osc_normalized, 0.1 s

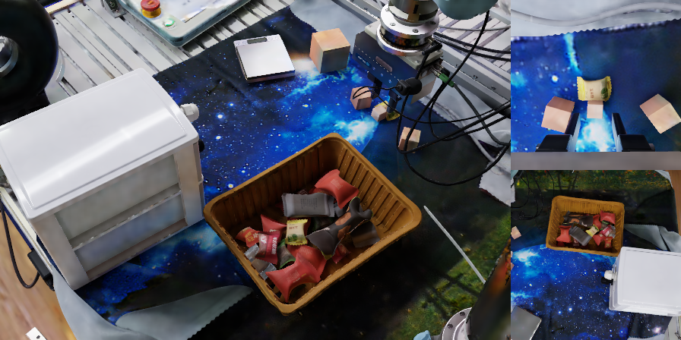R 485 -221 46, 0 -1 -100, -99 12 0, 35. Camera 123 411 724, 46 -40 -79, -65 -76 1

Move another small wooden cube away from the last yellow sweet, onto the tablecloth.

[0.000, 0.000, 0.000, 0.000, 0.000, 0.000, 0.34]
